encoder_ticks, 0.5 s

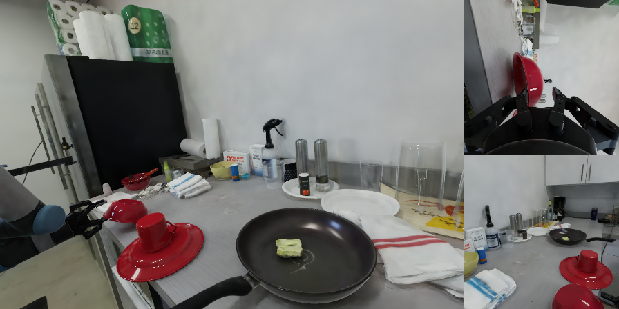R joints -137 -70 134 -73 135 -276, 393 315 94, 99 -3 10, -10 1 99, 47. Camera 272 -533 392, 66 71 -22, 70 -70 -14
493,1252,3576,1222,3584,-1093,47

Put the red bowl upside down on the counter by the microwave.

511,1264,3561,1310,3605,-1032,75
